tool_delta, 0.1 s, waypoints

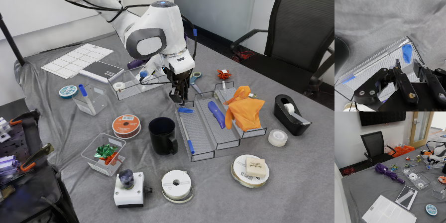R 30 532 649, 15 99 -1, 40 -5 92, 32. Camera 601, -4 66 75, 100 6 0

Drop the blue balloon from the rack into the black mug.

R498503504499497501501
